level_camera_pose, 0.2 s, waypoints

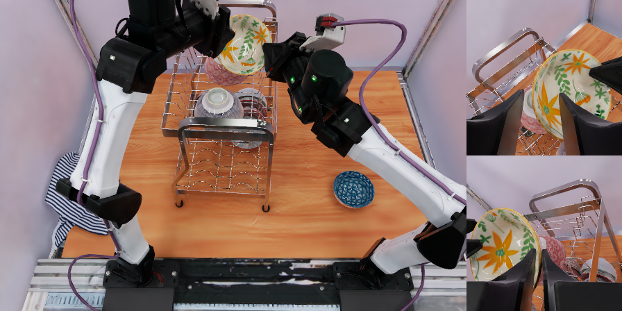R 64 501 561, -27 -8 96, 82 51 27, 5. L -33 457 574, 64 22 74, 71 19 -68, 42. Camera 962, -2 86 51, 100 3 0
R516625390473492596582551527005 L492614394564522574571519432042

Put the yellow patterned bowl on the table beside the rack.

R517625390471492595581551529000 L479605381564520574571520433042
